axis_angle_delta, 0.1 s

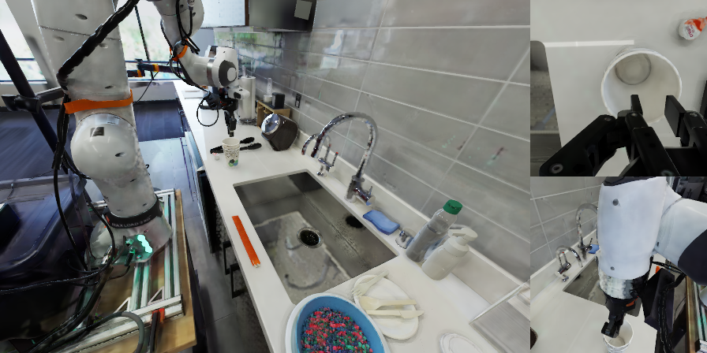R 363 384 360, 0 0 -100, 0 100 0, 30. Camera 159 -518 746, 33 75 -57, 93 -37 5

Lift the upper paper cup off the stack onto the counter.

position: -0.4 -0.5 -2.3; rotation: -0.26 0.80 -0.54 0.1; gripper: 3.0
